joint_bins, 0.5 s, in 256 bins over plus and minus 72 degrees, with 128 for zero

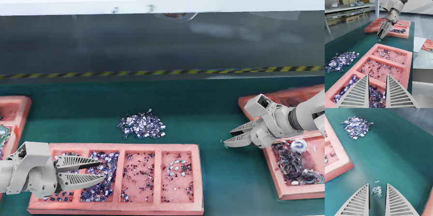R joints -70 -47 -14 -116 4 -65 60, 536 -180 40, 35 47 -81, 80 -60 1, 37. L joints 128 66 -32 -114 -41 12 -59, 390 219 115, 32 -78 -53, -92 -38 1, 38. Camera 10 46 796, 66 -1 -75, -3 -100 -1

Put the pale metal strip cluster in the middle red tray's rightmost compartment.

128 126 126 129 133 130 123 81 128 128 128 128 128 128 128 84
